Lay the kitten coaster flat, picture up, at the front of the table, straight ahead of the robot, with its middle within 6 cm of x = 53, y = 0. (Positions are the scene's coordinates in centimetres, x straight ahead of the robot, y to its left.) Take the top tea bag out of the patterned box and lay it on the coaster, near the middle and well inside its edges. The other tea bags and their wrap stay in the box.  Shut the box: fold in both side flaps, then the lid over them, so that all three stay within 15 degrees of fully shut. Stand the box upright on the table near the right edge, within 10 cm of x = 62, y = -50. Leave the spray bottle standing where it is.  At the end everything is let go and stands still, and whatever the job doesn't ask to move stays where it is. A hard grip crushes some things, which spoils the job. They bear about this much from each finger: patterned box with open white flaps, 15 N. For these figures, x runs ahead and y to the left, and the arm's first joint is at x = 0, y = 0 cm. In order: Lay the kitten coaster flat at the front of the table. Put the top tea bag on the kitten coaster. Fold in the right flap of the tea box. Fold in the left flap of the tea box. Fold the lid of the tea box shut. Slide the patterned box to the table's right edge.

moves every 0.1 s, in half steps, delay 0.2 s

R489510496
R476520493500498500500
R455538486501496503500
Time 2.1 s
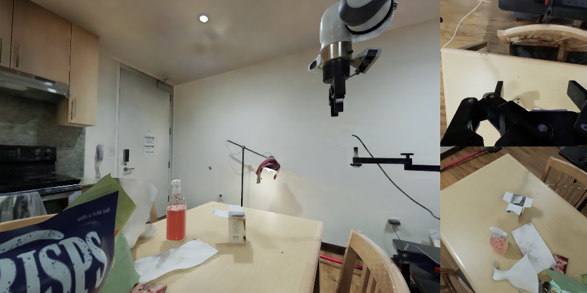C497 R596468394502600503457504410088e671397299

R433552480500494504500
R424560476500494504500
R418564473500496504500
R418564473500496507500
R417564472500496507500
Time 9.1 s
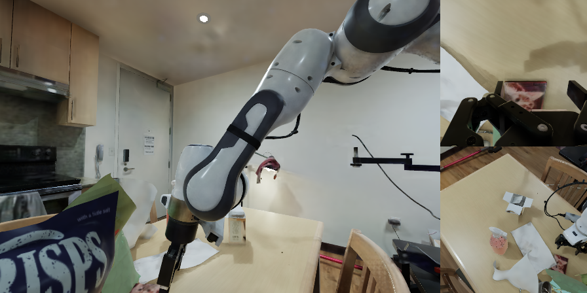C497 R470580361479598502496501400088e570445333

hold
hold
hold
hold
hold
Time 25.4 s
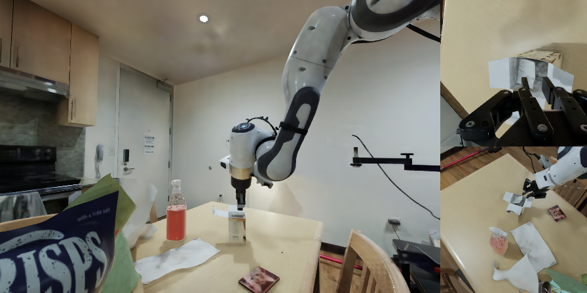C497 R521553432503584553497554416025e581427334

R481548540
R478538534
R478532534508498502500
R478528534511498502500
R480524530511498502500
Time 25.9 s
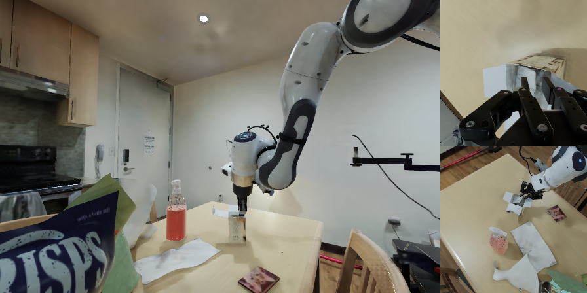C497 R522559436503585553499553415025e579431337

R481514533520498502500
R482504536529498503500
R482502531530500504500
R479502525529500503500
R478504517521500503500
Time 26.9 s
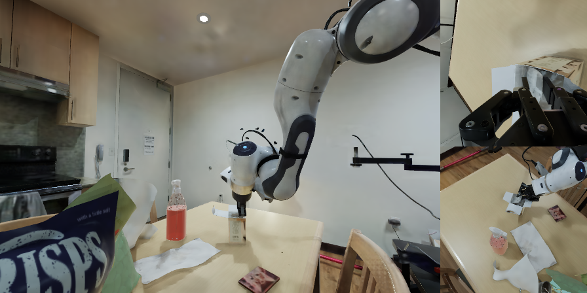C497 R522560440503577564500564423025e572440329

R482502511508500502500
R484504507
R490502506
R496502502
hold
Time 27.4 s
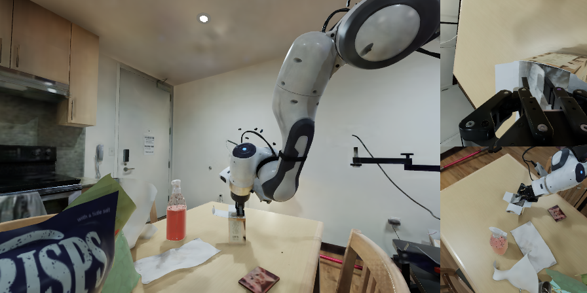C497 R520560441502574567499567426025e570442328

R503498502
R503496499
hold
hold
hold
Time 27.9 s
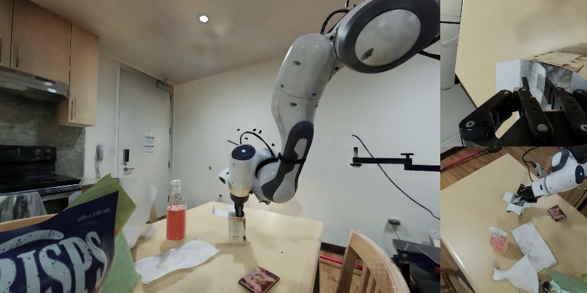C497 R519560442502573568499568427025e570443328

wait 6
R502500497
R504502498
R504502498
R506504497
R505502499
hold
hold
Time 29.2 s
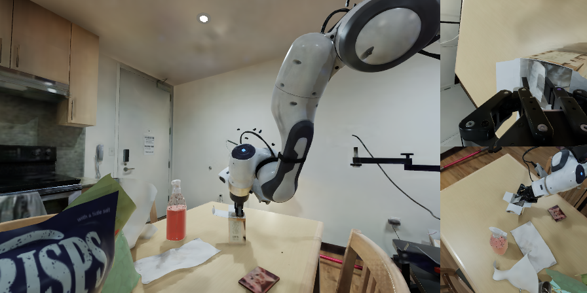C497 R519560442502574567499568426025e570442328

hold
hold
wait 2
R500500500498498499474
R500500500498500499474
R500500500500500500477
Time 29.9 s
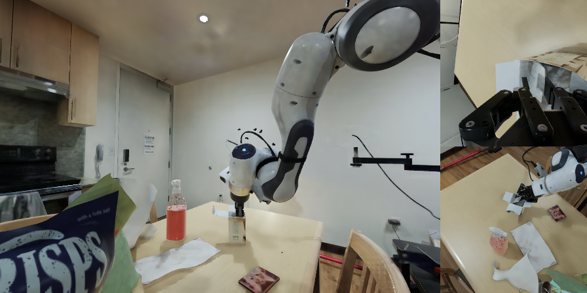C497 R520560442502574567499567426022e570442328

R500500500500500500488
R500500500500500500495
hold
hold
hold
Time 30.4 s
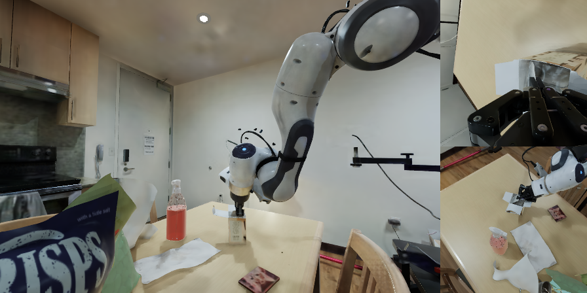C497 R520560442501574567499567426002e571441328

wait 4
R499494497
R500490493
R500474484
R500458477
R501438466
R503420460
R508422463
R510430467
R513454478
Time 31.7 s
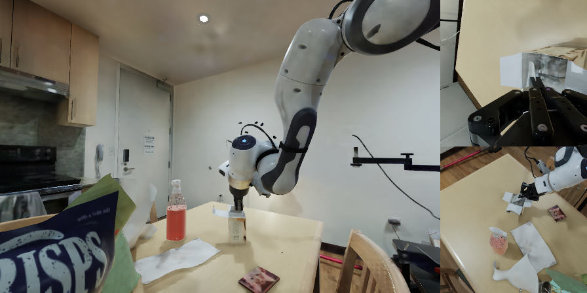C497 R518551437500575566499566425002e573435326

R514474487
R514488496
R511492502
R506492501
R500494500
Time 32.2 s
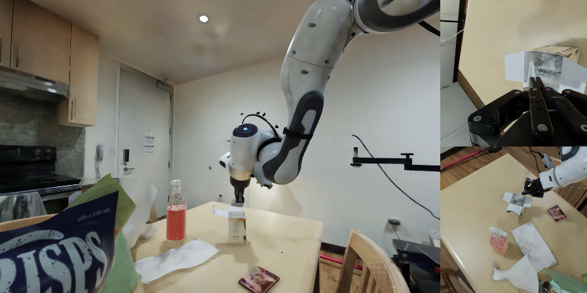C497 R520546435501575566499566425002e576429323

R497496501
hold
hold
hold
hold
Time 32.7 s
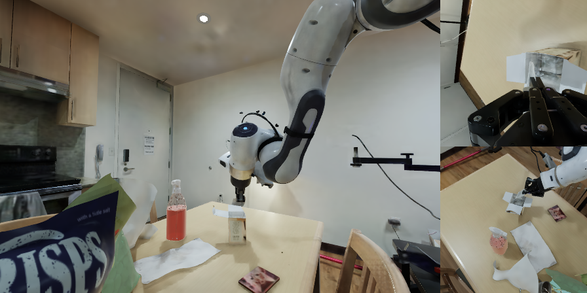C497 R520545434502575567500567425002e576429322

hold
hold
hold
hold
hold
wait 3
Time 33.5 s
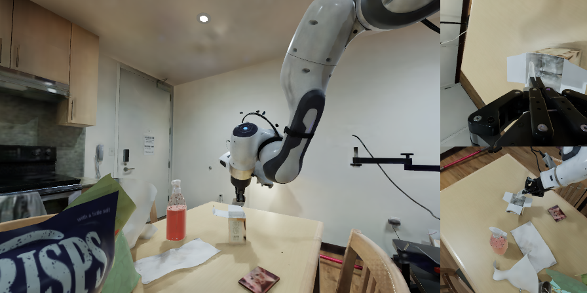C497 R520546434502574567499567426002e576429322

hold
hold
hold
hold
R496500502
R496500502
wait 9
R501500487500504500498
R502502476500510500498
R507502448503524499498
R513500422504536498498
R514500400505544496498
R517498387504548498498
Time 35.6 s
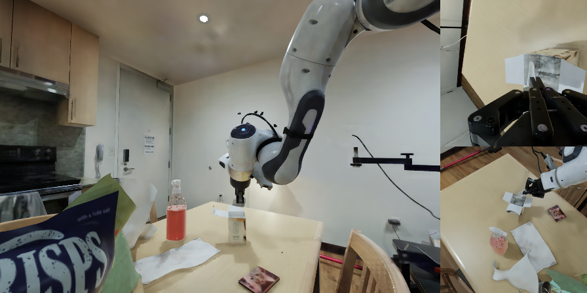C497 R520547431507574567493568427002e575430319

R518496409501538498498
R521500413501540498498
R527504414501542498498
R524504426500538500498
R521518420500536500498
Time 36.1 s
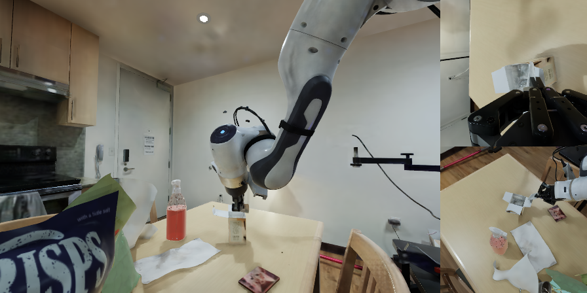C497 R522548415525571566477571433002e575430309

R520532417500536500498
R522540418501534498498
R519550419502534497498
R518558418502534497498
R517564419502534497498
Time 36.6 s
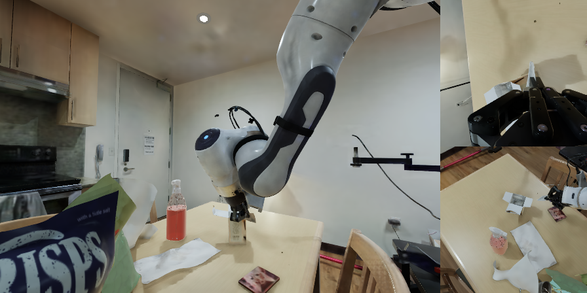C497 R525553402537570561464571440002e573432305

R512548440502526497498
R512550440502526497498
R514550436501526498498
R514554432501528498498
R512542444501522498498
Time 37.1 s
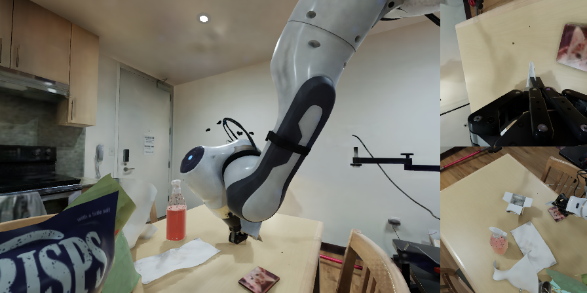C497 R527563390547569555456572447002e570439302

R511542453501520498498
R509538461501518498498
R509536464499516497498
R510534467499514497498
R508530475499512497498
